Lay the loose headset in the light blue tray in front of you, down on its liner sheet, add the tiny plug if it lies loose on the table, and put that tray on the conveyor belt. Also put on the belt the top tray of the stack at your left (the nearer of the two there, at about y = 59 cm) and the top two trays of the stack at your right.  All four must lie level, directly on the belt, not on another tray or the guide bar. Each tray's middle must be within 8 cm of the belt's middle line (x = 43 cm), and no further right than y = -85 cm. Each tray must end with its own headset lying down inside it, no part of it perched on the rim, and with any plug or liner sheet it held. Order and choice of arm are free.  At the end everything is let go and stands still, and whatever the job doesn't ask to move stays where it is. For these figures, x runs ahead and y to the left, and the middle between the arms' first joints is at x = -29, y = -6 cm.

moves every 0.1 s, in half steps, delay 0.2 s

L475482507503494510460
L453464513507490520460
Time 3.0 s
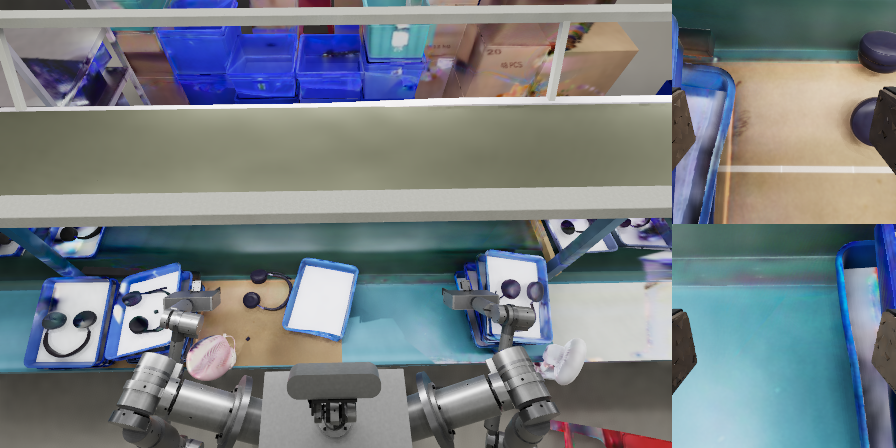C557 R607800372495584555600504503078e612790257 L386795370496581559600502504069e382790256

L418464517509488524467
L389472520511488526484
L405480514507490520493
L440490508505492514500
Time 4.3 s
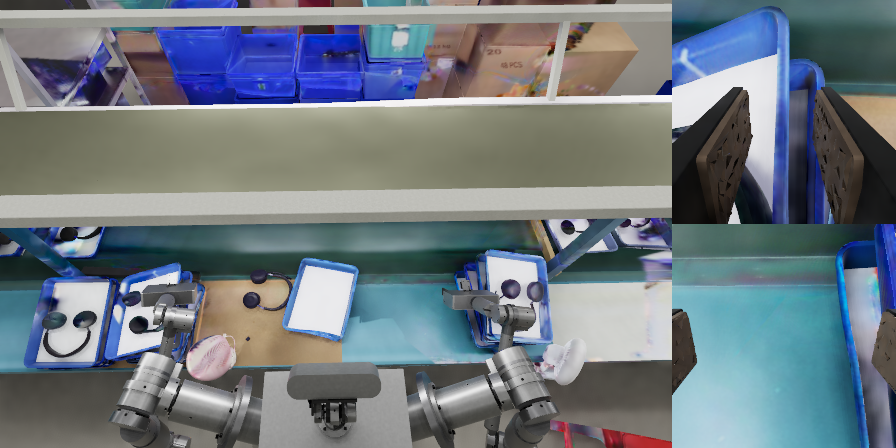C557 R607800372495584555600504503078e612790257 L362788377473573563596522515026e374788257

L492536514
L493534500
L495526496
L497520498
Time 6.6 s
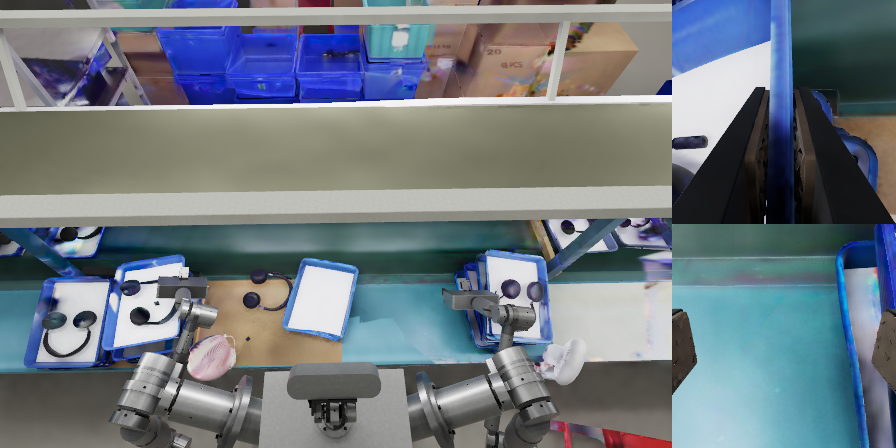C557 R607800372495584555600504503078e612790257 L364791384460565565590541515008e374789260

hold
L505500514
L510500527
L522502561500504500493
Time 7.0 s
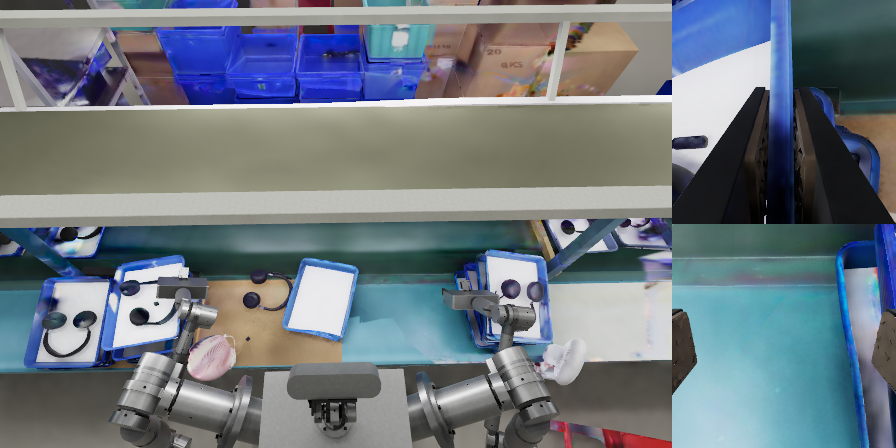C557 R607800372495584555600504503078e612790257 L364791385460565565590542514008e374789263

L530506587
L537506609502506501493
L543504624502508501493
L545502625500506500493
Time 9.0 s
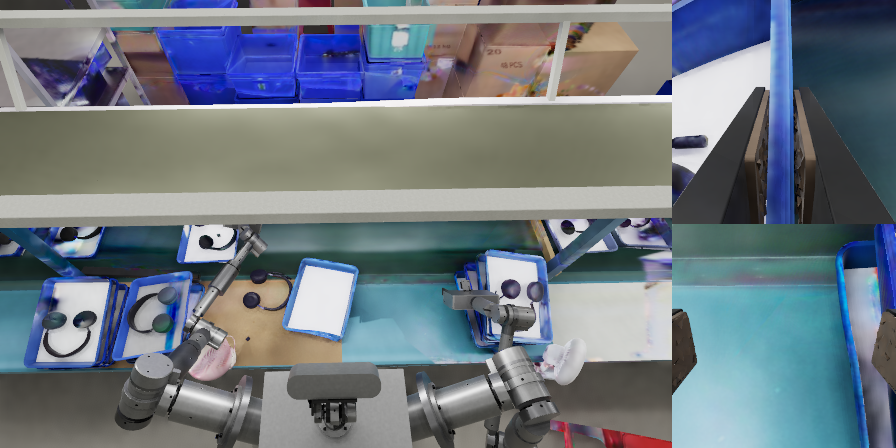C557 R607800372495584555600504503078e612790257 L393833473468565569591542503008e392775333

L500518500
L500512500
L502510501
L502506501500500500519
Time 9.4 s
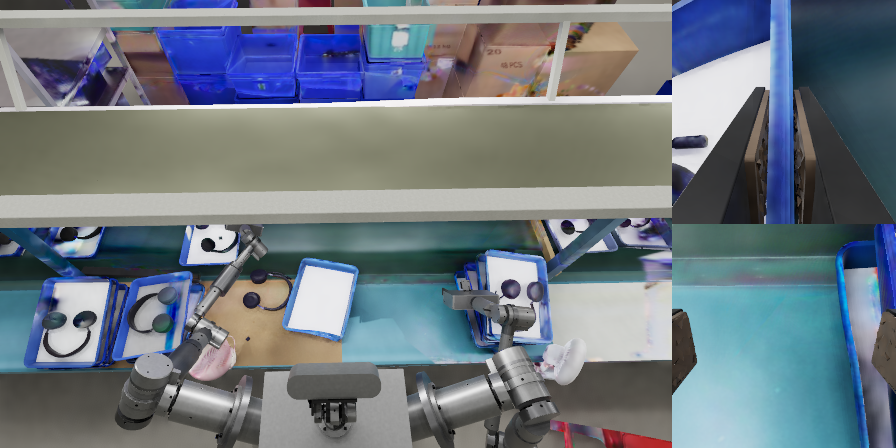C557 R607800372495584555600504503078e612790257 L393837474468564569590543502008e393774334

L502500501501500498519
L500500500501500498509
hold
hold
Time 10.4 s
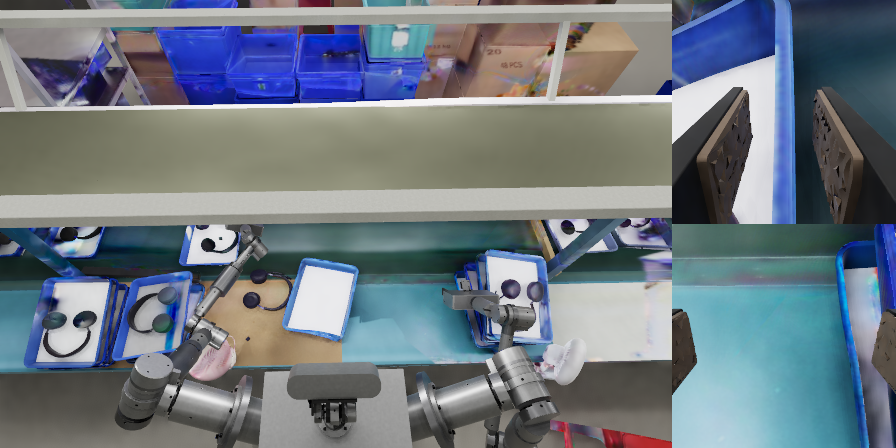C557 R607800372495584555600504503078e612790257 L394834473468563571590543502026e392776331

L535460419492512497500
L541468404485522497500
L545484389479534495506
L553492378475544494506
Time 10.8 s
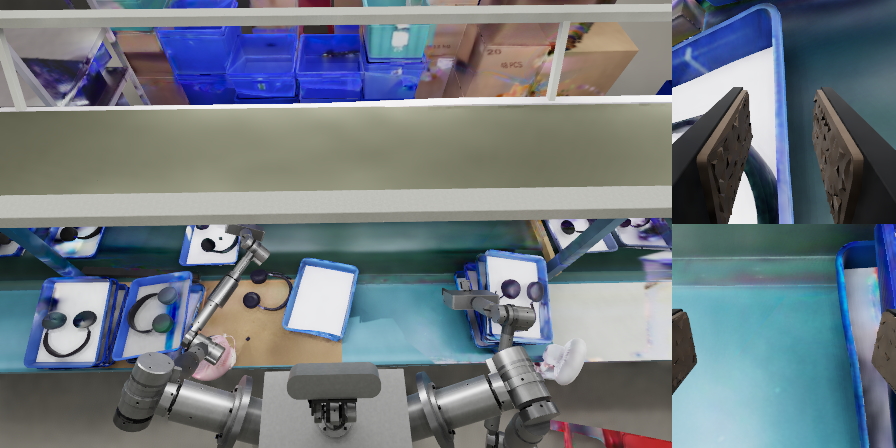C557 R607800372495584555600504503078e612790257 L402824457475567570590542492026e388783320

L551496374473546493500
L550492375473546493500
L549492377475546494500
L549492380475546494500
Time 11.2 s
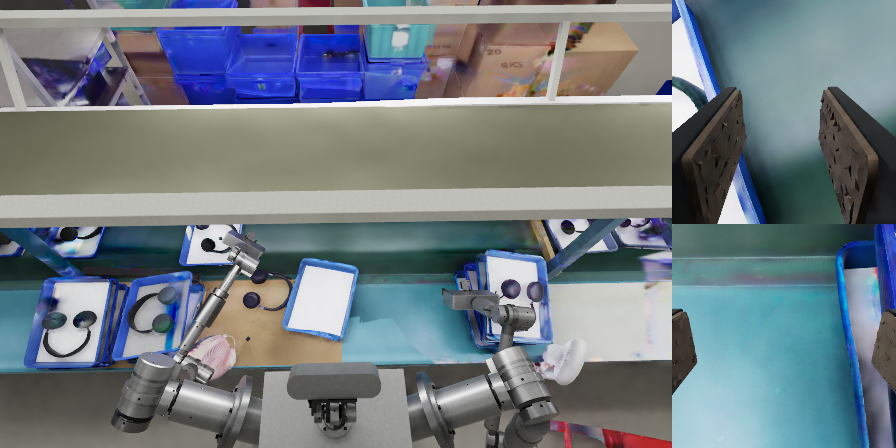C557 R607800372495584555600504503078e612790257 L414822431501581559582533453032e381787307

L551490376473546493500
L552492379475546494500
L550488378475546494500
L551488376474546495500
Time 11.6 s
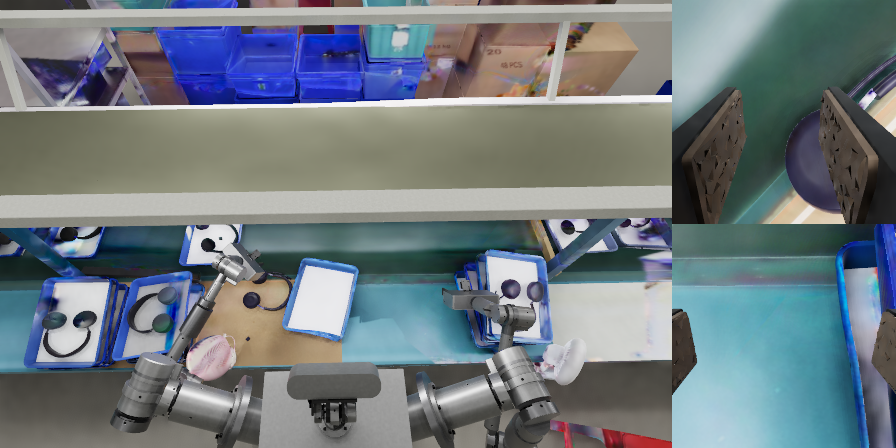C557 R607800372495584555600504503078e612790257 L426819405523589538561517423032e374787301

L547500388478538496500
L545512399484530495500
L536532414490516497500
L531546428496506499500
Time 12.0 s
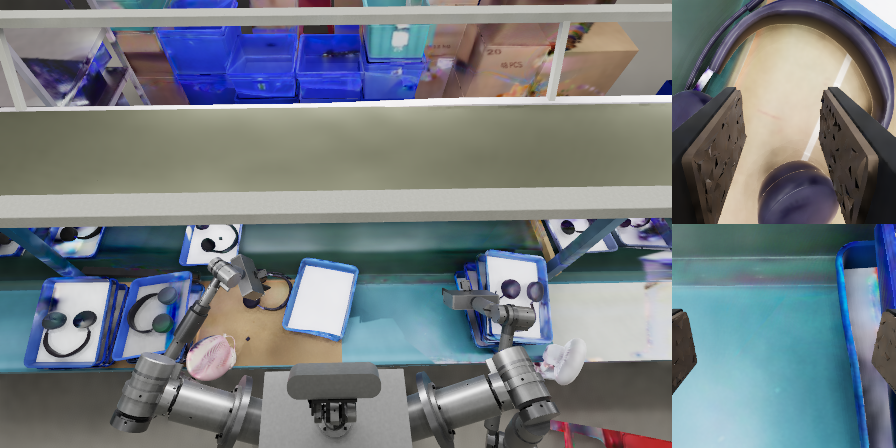C557 R607800372495584555600504503078e612790257 L436819381534593515536502407032e372788296

L521538448
L512526467
L505512486
L501504496
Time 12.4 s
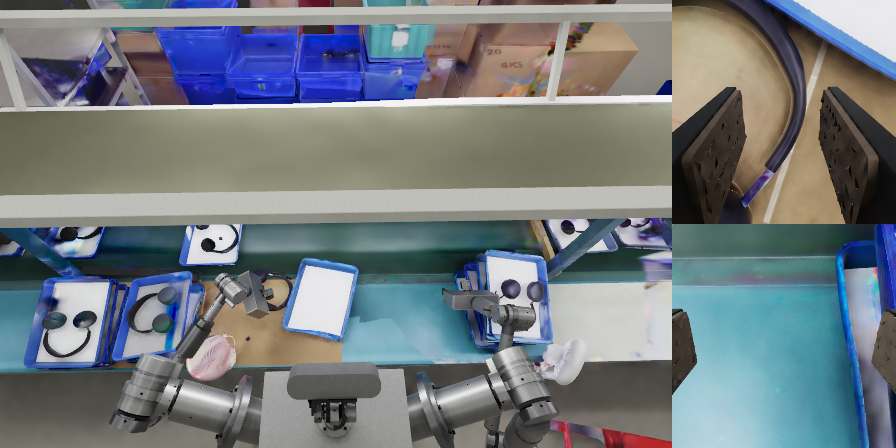C557 R607800372495584555600504503078e612790257 L440827370534593513533500406032e373789288

hold
hold
L498510496500510500500
L498520493501522498500
L499534492500526497500
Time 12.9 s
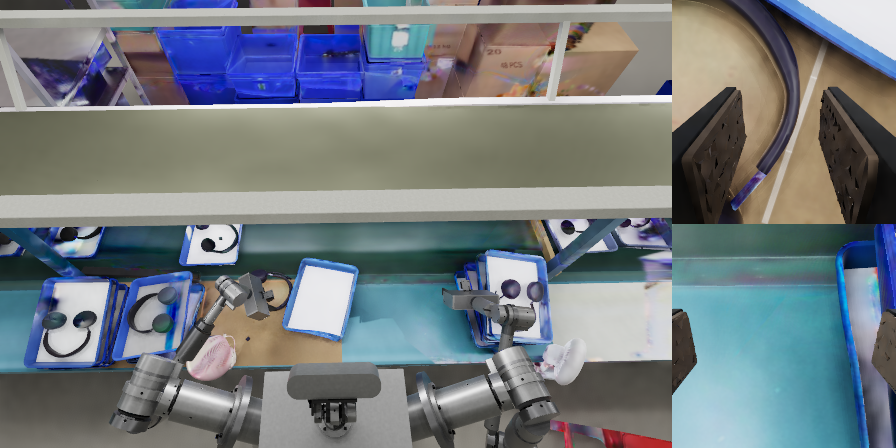C557 R607800372495584555600504503078e612790257 L441828369535593511530500405032e372789287

L500546493498526499500
L504540498500516500500
L507528500
L507522500
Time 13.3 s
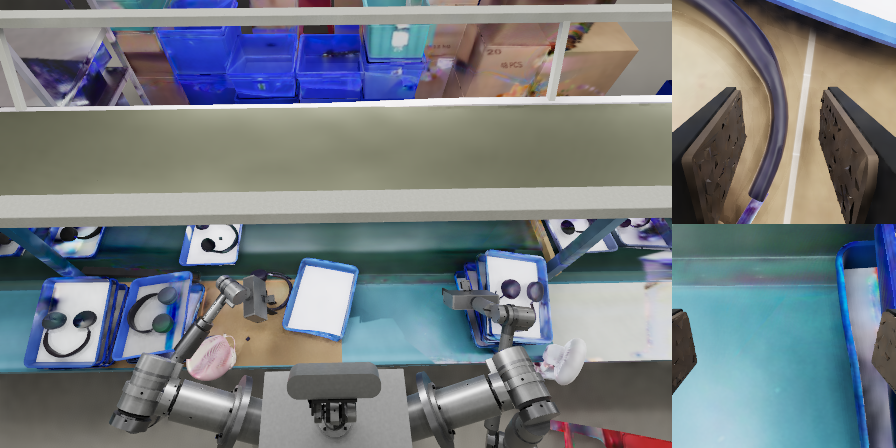C557 R607800372495584555600504503078e612790257 L441836368537593505514500401032e370789287

L507518500
L507514500
L504512501
L503506500500500500468
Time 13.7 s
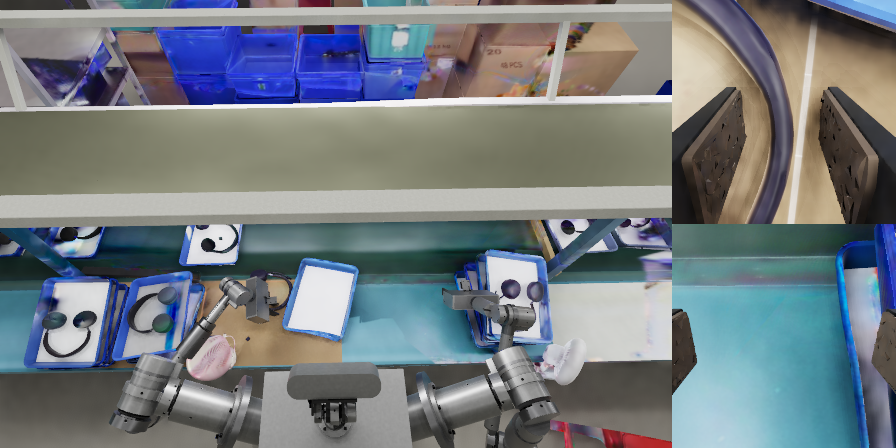C557 R607800372495584555600504503078e612790257 L442840368537593505513500401032e371789287

L500500500500500500468
L500500500500500500485
L500500500500502500489
L500500500500502500489
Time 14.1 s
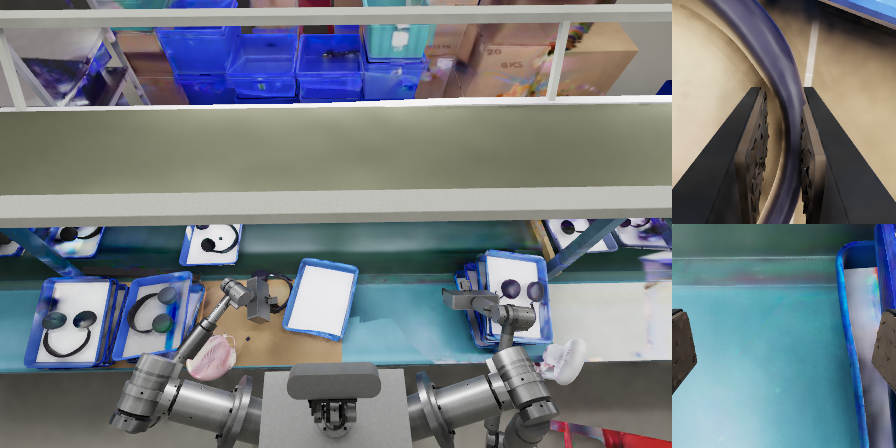C557 R607800372495584555600504503078e612790257 L442840369537593506515500401012e371789287

L501500498500500500490
hold
hold
L494494501
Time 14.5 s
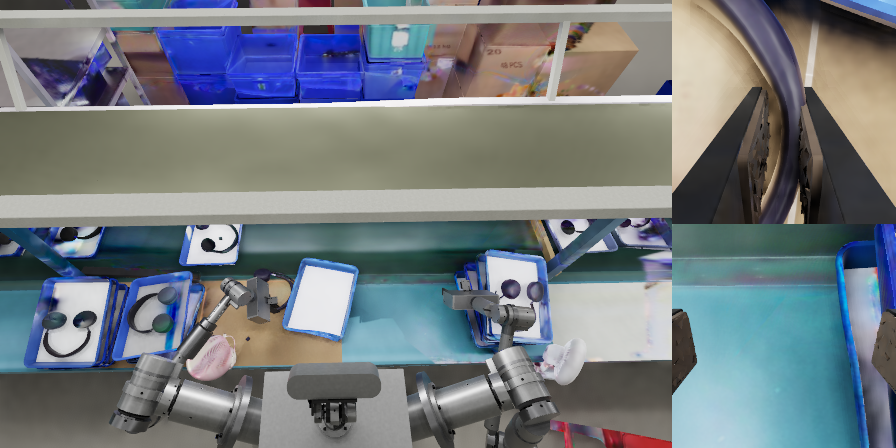C557 R607800372495584555600504503078e612790257 L442840369537593506514501401011e371789287

L488488503
L488464503
L490438503
L500428503
L509422502
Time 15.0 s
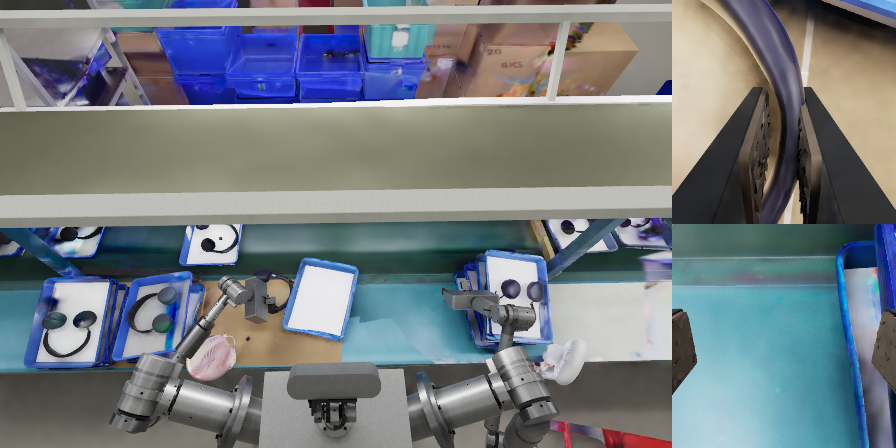C557 R607800372495584555600504503078e612790257 L441834368537593504513499401010e371788289

L528440496
L544458495
L528478496
L509492502
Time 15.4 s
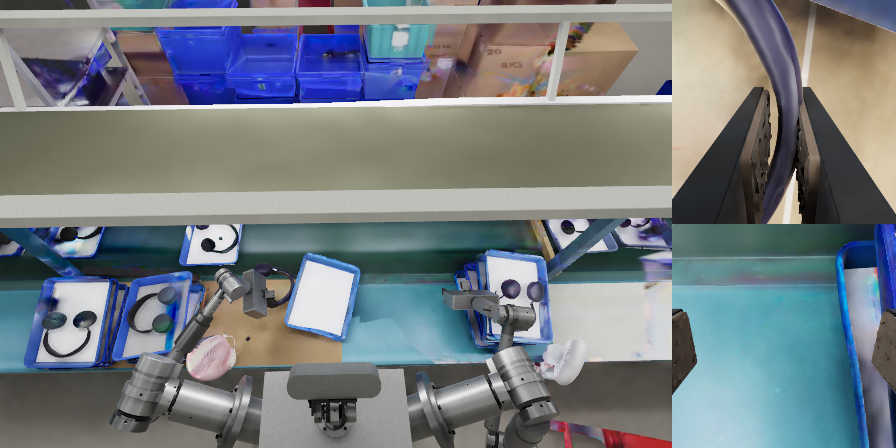C557 R607800372495584555600504503078e612790257 L445821367536593505515499401009e372788294

hold
hold
hold
hold
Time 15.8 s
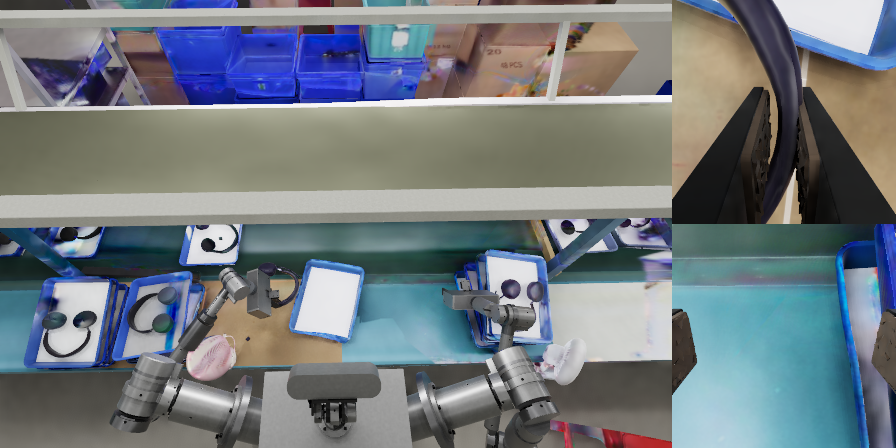C557 R607800372495584555600504503078e612790257 L447821367537593504514499401009e373788295

hold
hold
L512500497
L524498495
L554496490500496500491
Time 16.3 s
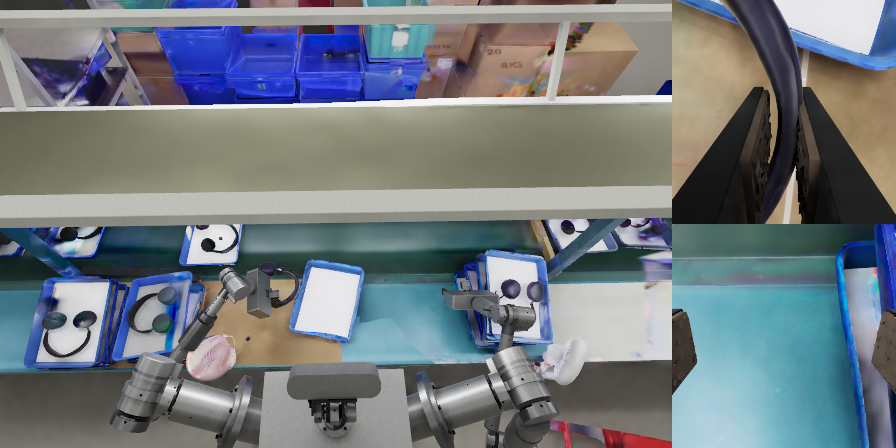C557 R607800372495584555600504503078e612790257 L447820367537593505515499401009e375789296

L579496487500492500491
L602494483501494498491
L608494485501492498491
L612492483501492498491
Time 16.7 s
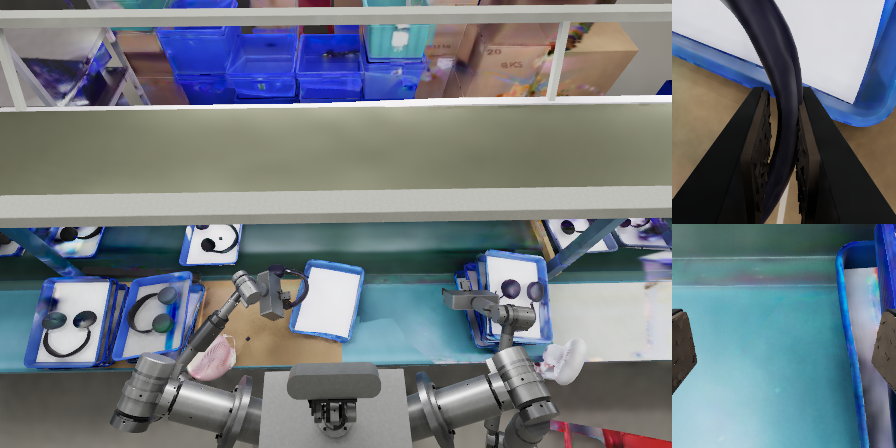C557 R607800372495584555600504503078e612790257 L462820365536593507520500402009e383790298

L612492483501492498491
L613492481501492498491
L613492481501492498491
L585510486
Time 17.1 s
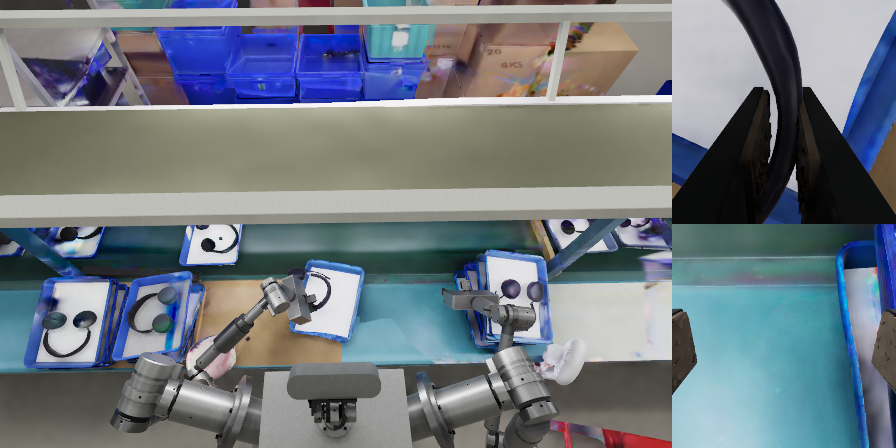C557 R607800372495584555600504503078e612790257 L485819361537593510527500404009e397791300

L553528492500498500491
L526546495e492498504
L507556498e474500501
L496554502
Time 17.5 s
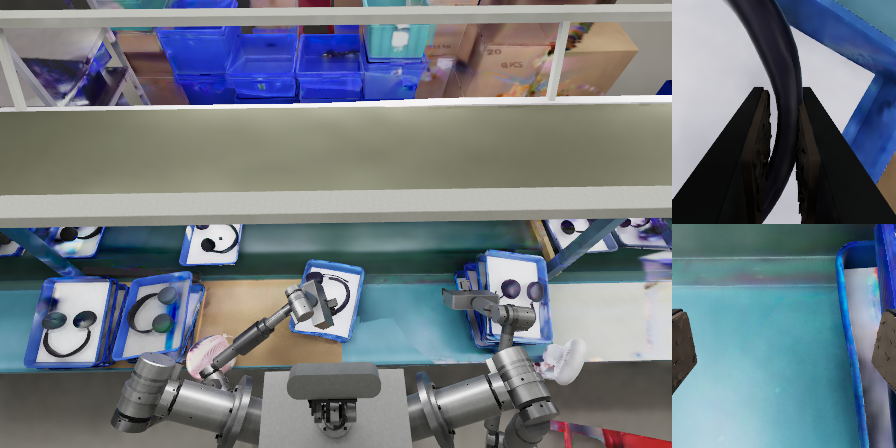C557 R607800372495584555600504503078e612790257 L500823359538592511529500404009e405791300

L497548500
L498536499
L501526498
L500520500
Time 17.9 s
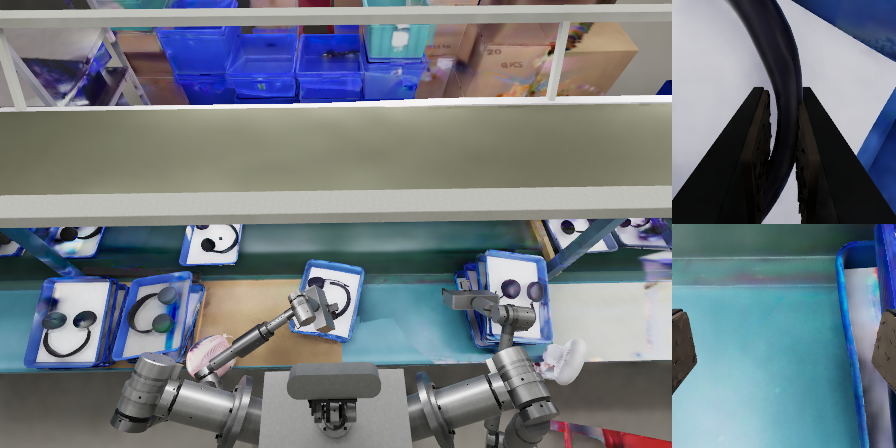C557 R607800372495584555600504503078e612790257 L499833359537592511529500404009e402791299

L498518499e488498506
L498514499e488498506
L497514500
L499508502500500500518
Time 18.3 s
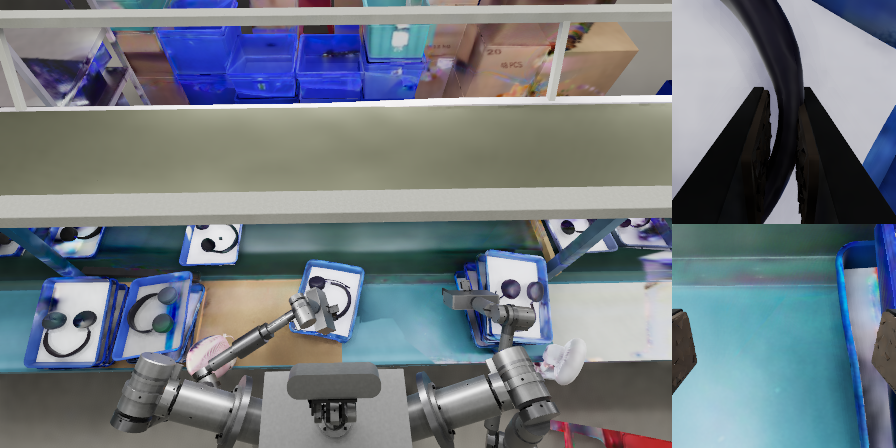C557 R607800372495584555600504503078e612790257 L499836359537592511528500404009e401791299

L499502502500500500518
L500500500500500500508
hold
hold
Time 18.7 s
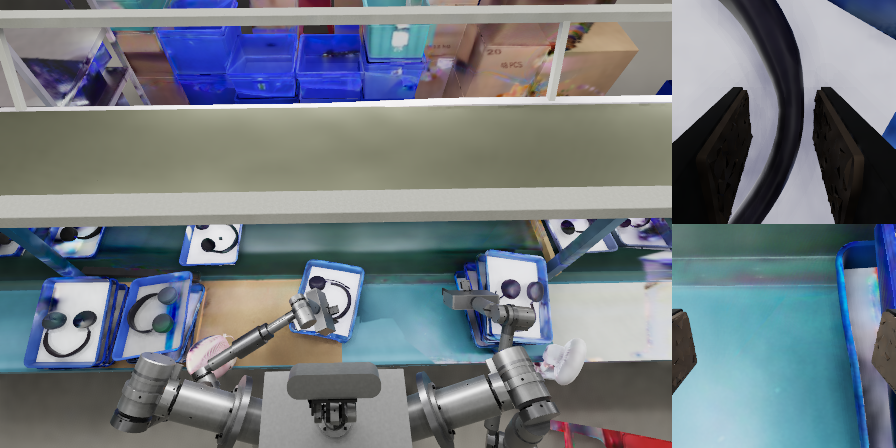C557 R607800372495584555600504503078e612790257 L499837359538592511528500404027e400791299

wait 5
L500482500
L500464500
L496432499
L493404500499498502500
L459426492498496506500
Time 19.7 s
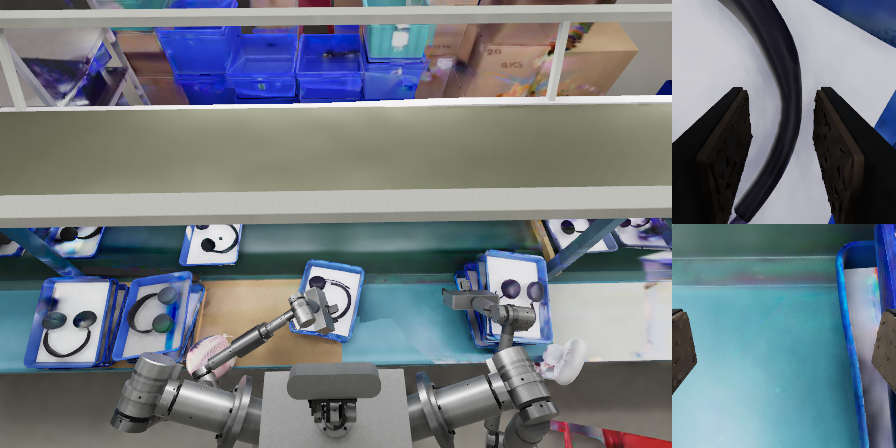C557 R607800372495584555600504503078e612790257 L498830359537592511528500404027e400791301

L423460486497494510500
L395484480495490514500
L383496476494490515500
L377504474494490515500
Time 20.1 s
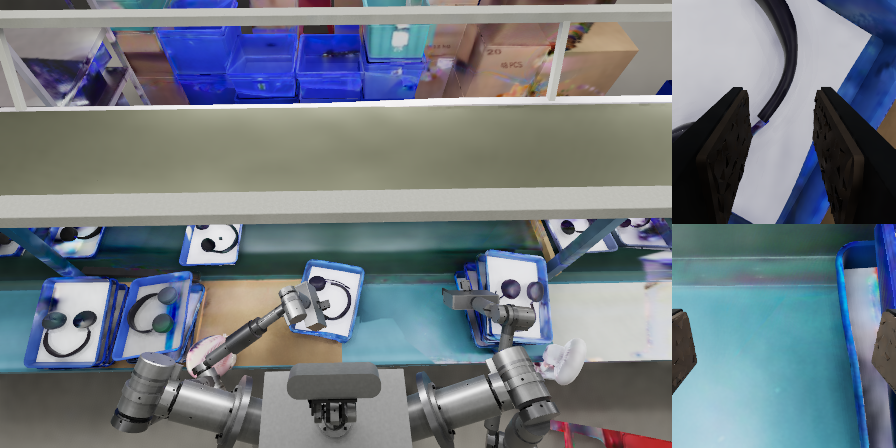C557 R607800372495584555600504503078e612790257 L485819356531595510532500405027e397790301

L377504474494488515500
L377504474493488517500
L377502474494488515500
L376502476494488515500
